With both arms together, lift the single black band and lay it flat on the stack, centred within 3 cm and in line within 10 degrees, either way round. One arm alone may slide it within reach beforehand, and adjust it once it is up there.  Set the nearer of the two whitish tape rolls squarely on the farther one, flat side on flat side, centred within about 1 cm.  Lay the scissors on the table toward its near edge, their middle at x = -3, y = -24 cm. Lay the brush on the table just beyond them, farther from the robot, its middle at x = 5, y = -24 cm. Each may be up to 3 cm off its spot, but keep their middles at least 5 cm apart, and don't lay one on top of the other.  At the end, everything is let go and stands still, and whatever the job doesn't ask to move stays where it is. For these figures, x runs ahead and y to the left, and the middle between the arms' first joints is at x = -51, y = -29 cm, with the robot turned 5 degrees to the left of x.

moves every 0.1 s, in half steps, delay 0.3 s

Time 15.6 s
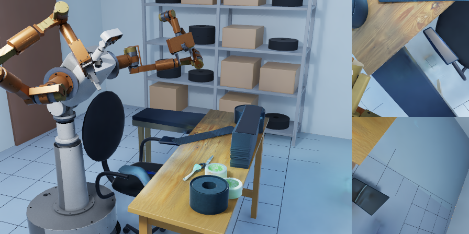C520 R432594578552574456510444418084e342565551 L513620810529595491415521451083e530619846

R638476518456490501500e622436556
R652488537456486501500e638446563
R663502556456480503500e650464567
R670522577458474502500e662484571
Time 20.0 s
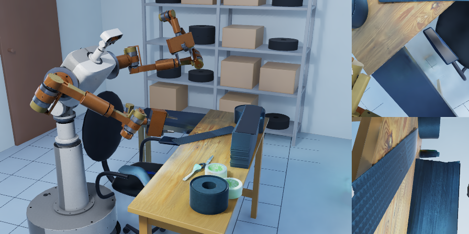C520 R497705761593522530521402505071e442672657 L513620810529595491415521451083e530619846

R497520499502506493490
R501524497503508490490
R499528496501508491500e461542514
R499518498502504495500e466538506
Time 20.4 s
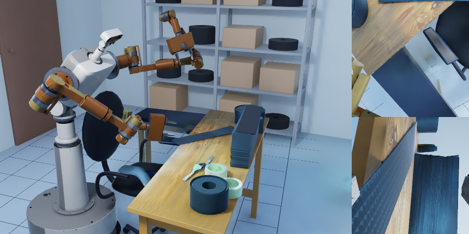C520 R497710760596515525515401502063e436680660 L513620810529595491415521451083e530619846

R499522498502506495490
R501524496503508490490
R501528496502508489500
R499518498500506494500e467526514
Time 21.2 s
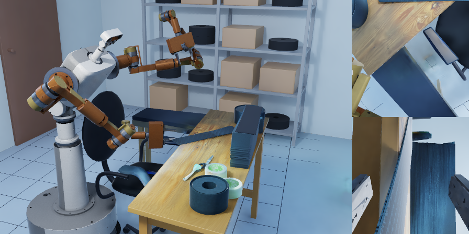C520 R497719759599503516504400498047e424690667 L513620810529595491415521451083e530619846

R510506480
R514504474e495516474
R514502474e492518471
R507504485
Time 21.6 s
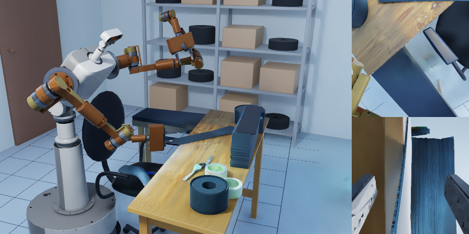C520 R499722755599500514501400497045e422692666 L513620810529595491415521451083e530619846

R502502495500502500460
R500500500500500500460
R500500500500500500475
R500500500500500500495
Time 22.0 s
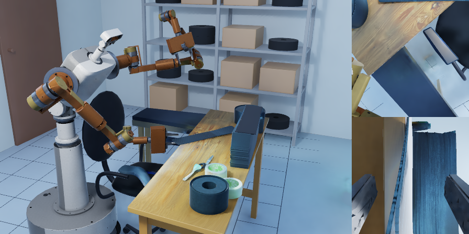C520 R501722752599500514501400497025e422694662 L513620810529595491415521451083e530619846

hold
hold
hold
R498496490503494501498
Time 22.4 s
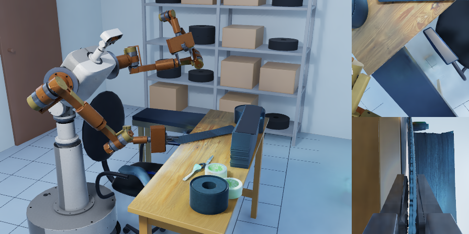C520 R501721752599499514500400497002e422694661 L513620810529595491415521451083e530619846

R495490481503488501498
R497492480502490499498
R497492480504490499498e504510452
R496490476504488501498e504510441
R496494476503490501499
R496496478502490499499
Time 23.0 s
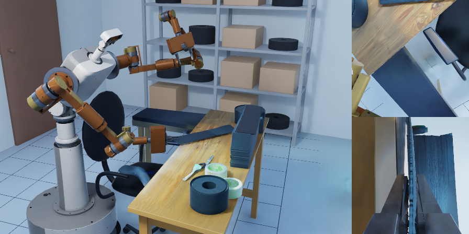C520 R500719749597499522501400494002e425694652 L513620810529595491415521451083e530619846

R495498474503486501499
R496498478501488502499
R498498477500490500499
R495500474500488500499
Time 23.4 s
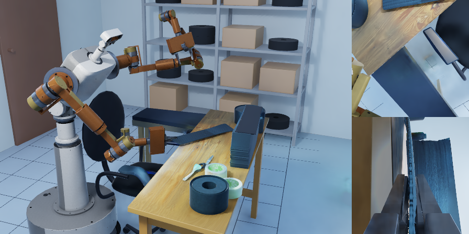C520 R498718744595500531502400493002e426694642 L513620810529595491415521451083e530619846

R496500476501488502499
R496500476503488501499
R495500474503486501499
R496500478500488500499
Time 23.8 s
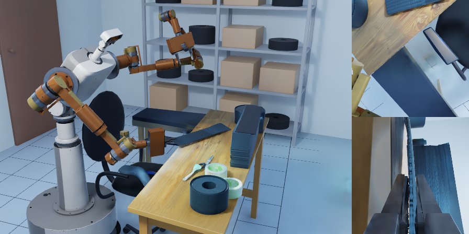C520 R498718739592501538504400493002e429692631 L513620810529595491415521451083e530619846

R496498478500488500499
R495500474501486502499
R497500475500490500499
R496498478500488500499
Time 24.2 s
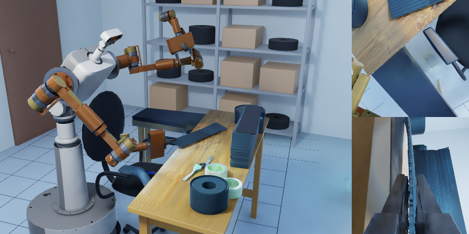C520 R496718735588501547505400492002e431689621 L513620810529595491415521451083e530619846

R493500475501486502499
R497500475500490500499
R496498478502488499499
R494500477503486501499
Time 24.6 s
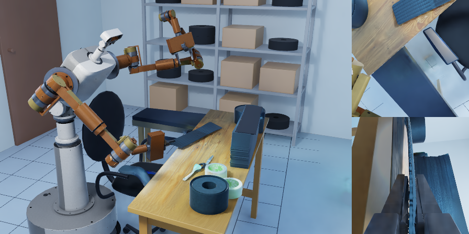C520 R495718730583501555507401492002e433685612 L513620810529595491415521451083e530619846

R496500476500488500499
R497498480500490500499
R495498481501490502499
R496500482501490502499
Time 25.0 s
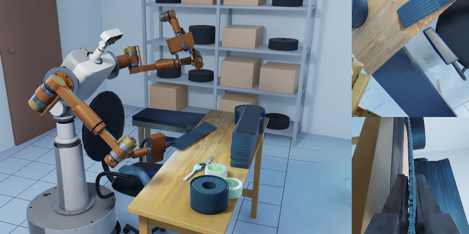C520 R494718726578501563508401492002e434680604 L513620810529595491415521451083e530619846

R498500484500492500499
R496500484500492500499
R497500486500492500499
R498500488500494500499
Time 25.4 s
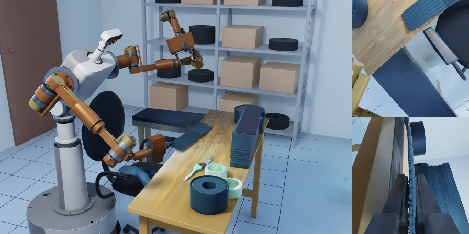C520 R493718722573501568509401492002e434677599 L513620810529595491415521451083e530619846

R498498490500496500499
R497500491500494500499
R497500491
R497500492500496500499
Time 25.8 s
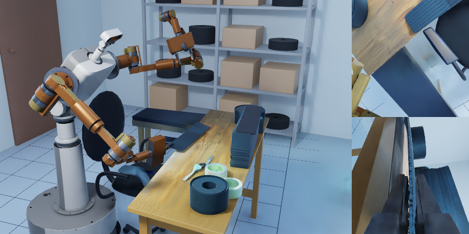C520 R493718720570502571510401492002e434675595 L513620810529595491415521451083e530619846

R498500494
R500500494500496500499
R498500494
R498500494500496500499
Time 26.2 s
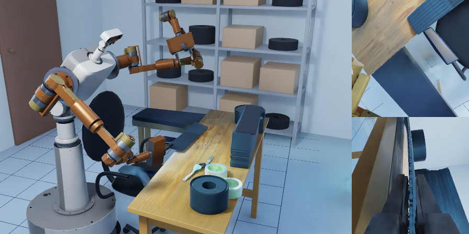C520 R492718718568502573510401492002e434673593 L513620810529595491415521451083e530619846

R498500494
R498500494
R499500496501498502499
R501500496
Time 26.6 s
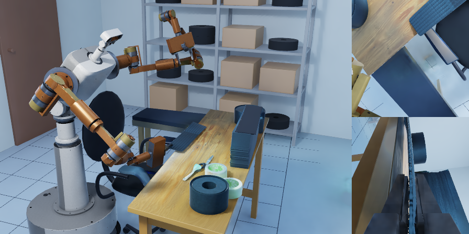C520 R492718717566502575511401492002e433672591 L513620810529595491415521451083e530619846

R500498494500496500499
R498500494
R499500496
R499500496500498500499
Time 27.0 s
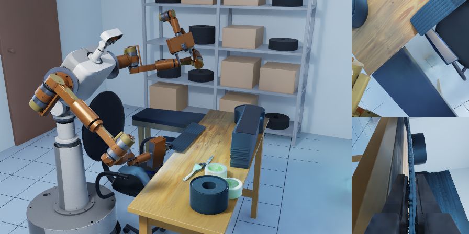C520 R492717716565502576512401492002e433671590 L513620810529595491415521451083e530619846

R499500496500496500499
hold
hold
hold
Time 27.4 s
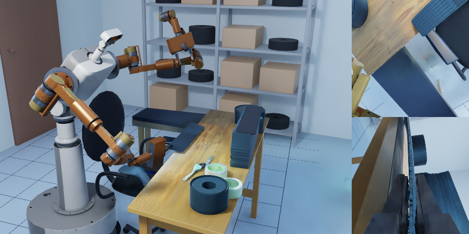C520 R491717715563502577512401493002e433671589 L513620810529595491415521451083e530619846

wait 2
L499502498e500502500
L498510490497500503500e501510502
L499520479495502508500e499522504
L497530467491502512500e498534507
L497538456488500513500e498544507
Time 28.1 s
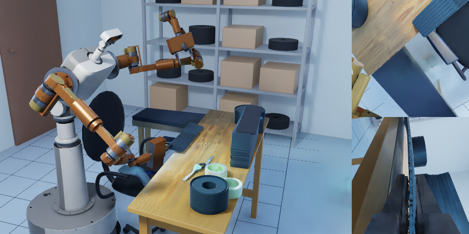C520 R491717715563502578512401493002e433670589 L513621809528595490415520451083e530620846

L499546449485500516500e495554510
L502552442483502517500e493562515
L507556436480502516500e488568519
L512560432476500515500e484576525
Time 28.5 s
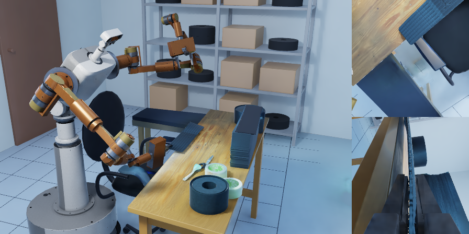C520 R491717715563502578512401493002e433670589 L513628800519596481413507451083e529628848

L519564429475498513500e477580530
L527566428474496510500e472580534
L538568433474496505500e466582540
L548572440474496499500e459582545
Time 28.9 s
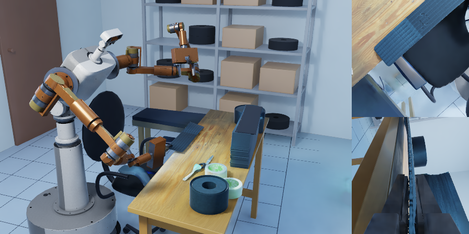C520 R491717715563502578512401493002e433670589 L515640785509593464413490452083e526643853

L557576447474494492500e451580552
L564578460476494487500e445576558
L570578475481494482500e439568560
L572580489485494476500e434560564
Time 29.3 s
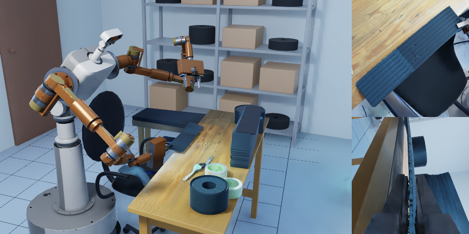C520 R491717715563502578512401493002e433670589 L526654771511583446414481453083e517659862

L572580504488496468500e428552571
L567576516493500462500e424544572
L559572528500502458500e422534573
L547568536503504456500e420522574
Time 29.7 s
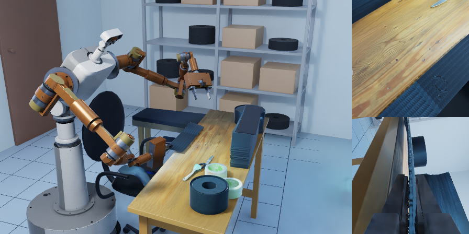C520 R491717715563502578512401493002e433670589 L541669768528572436413492452083e504672875

L534562541508510452500e419512576
L518554544512514451500e418502574
L502548542516518450500e420492574
L486544537518522451500e423482570
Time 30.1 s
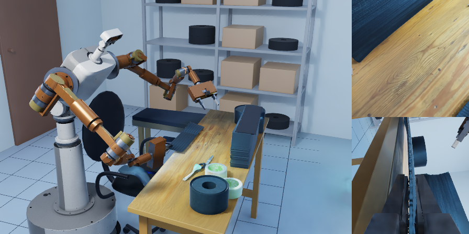C520 R491717715563502578512401493002e433670589 L552682774548559435413523457083e487677890

L469538532518526451500e428474566
L455534527521530452500e431466563
L440534522522532456500e439462556
L429530515522534460500e446458549
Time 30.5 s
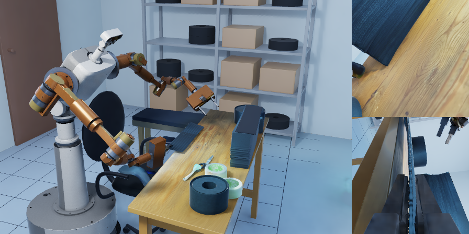C520 R491717715563502578512401493002e433670589 L551690782558546432424560475083e472675905

L421530511521536463500e451454546
L414528508517536466500e456454542
L411528507517536470500e462454535
L410524505514536474500e469456531
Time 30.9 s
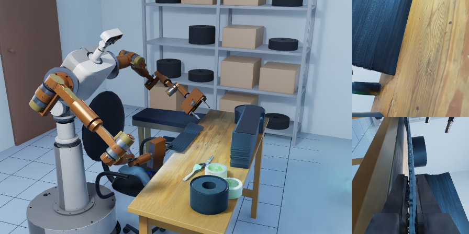C520 R491717715563502578512401493002e433670589 L539695785554539426441581500083e461668914

L415522505511532479500e473458525
L419520506511530483500e478462521
L430518506510526486500e483468517
L444512505505520490500e487476511
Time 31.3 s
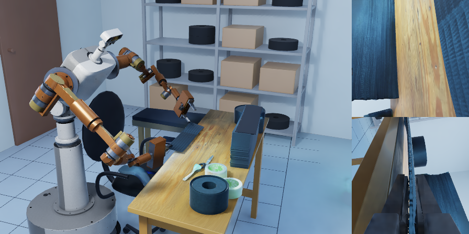C520 R491717715563502578512401493002e433670589 L518700786540537416466591524083e453658922

L459510504504514492500e490482508
L475506503503508497500e495490504
L489502500e499496503
hold
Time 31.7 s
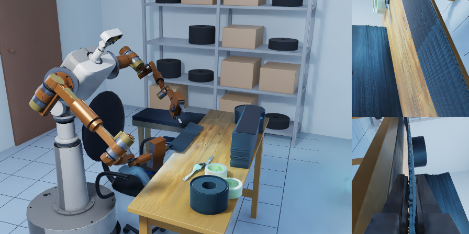C520 R491717715563502578512401493002e433670589 L506702787530538413479592533083e450652925

hold
hold
hold
L503512501492494496491
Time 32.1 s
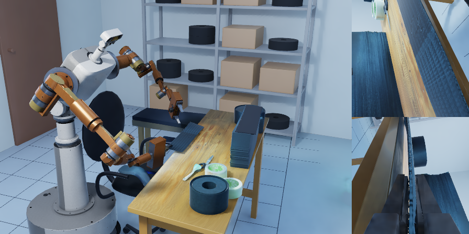C520 R491717715563502578512401493002e433670589 L505702787529538412480592534083e449652925

L504522501487490494491
L504520499490490497500
L504520499490490497487
L504524501487490494487
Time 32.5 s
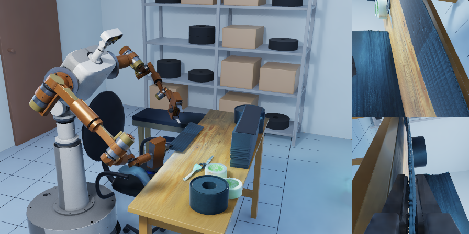C520 R491717715563502578512401493002e433670589 L505705787533534412480594529076e444658924

L506526500485488495495
L504518499489490498500
L504518499489490498487
L506522500487490494487
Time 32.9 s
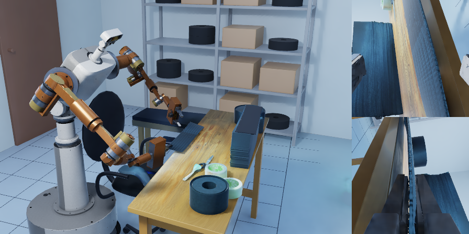C520 R491717715563502578512401493002e433670589 L506709787540526412482596520064e430671919

L506528500487488494495
L504518499490490497500
L508514497490492497492
L516518496490490495492
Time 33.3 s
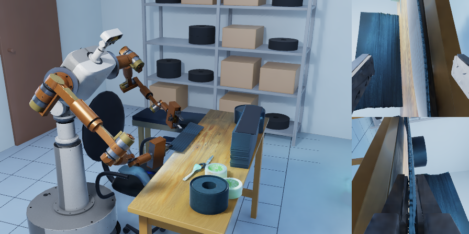C520 R491717715563502578512401493002e433670589 L507713787546518413484598512052e419680912

L521516494492494496500e482538462
L524506491
L517502494
L517500494
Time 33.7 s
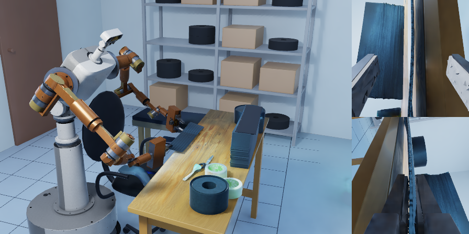C520 R491717715563502578512401493002e433670589 L510718786553510416486599503045e412689904

L523502492
L517500494
L508498497500500500460
L502500499500500500460
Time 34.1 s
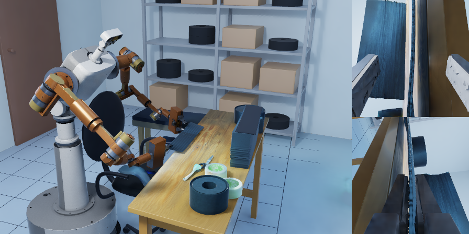C520 R491717715563502578512401493002e433670589 L514717785552509415488599503045e414691902

L500500500500500500475
hold
hold
hold
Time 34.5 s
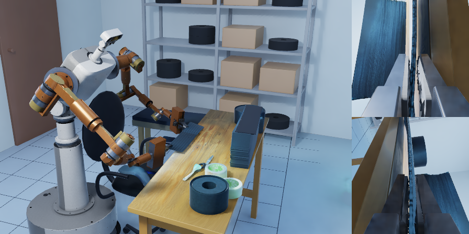C520 R491717715563502578511401493002e433670589 L515718784552509415488599504003e416692901

hold
R503476497 L502476499
R505452496 L505452496
R521440488502498499499 L517440489
R534438481 L531436485500498500499
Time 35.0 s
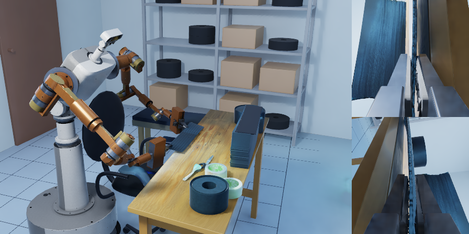C520 R491716715563502578512401493002e434668588 L515716784552510415487599504002e417692902

R548436474 L543432478
R557434471 L552432473
R561432469 L557430471500498500500
R561432467502498499499 L557430471
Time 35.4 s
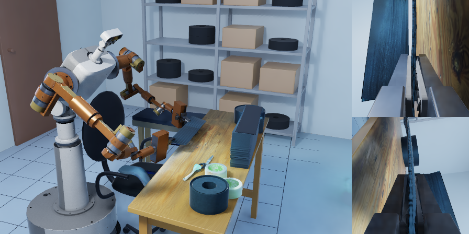C520 R496705712562501578511401493002e436661584 L520705782553510416488599504001e424690904

R561434467 L555430469
R559434468 L556430471502498499500
R559432468 L556430471
R561434467499498498499 L557430471
